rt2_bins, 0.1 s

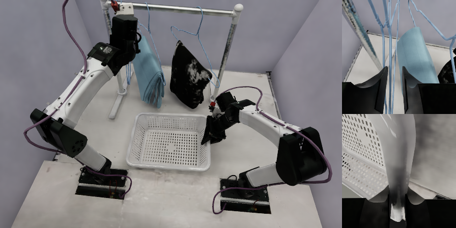R 172 -126 99, -4 48 -88, 0 -88 -48, 16. L 419 220 399, 93 24 -28, 25 -97 -3, 23. Camera -191 10 846, 55 3 -83, 9 -100 2

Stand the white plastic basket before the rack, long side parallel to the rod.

0 127 129 126 128 128 129 255 128 128 128 128 128 128 192
